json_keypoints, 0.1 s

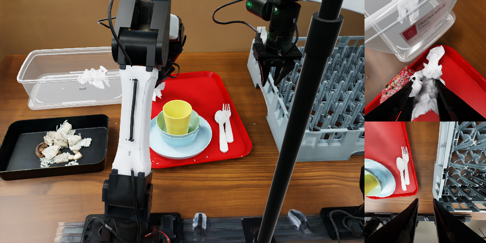R 314 -85 175, -1 1 -100, 0 -100 -1, 30. L 486 239 49, 30 42 -86, 80 -59 -1, 36. Camera -335 164 626, 75 -3 -67, -4 -100 0
{"right": {"points": [315.1, -85.5, 294.6, 313.8, -59.8, 174.7, 314.0, -109.9, 174.4]}, "left": {"points": [450.7, 188.2, 152.2, 508.6, 222.1, 48.8, 463.8, 255.2, 49.6]}}

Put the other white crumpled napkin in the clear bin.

{"right": {"points": [315.1, -85.5, 294.6, 313.9, -60.2, 174.7, 314.0, -109.5, 174.5]}, "left": {"points": [449.0, 187.6, 172.7, 508.7, 221.0, 71.1, 468.9, 250.8, 69.7]}}
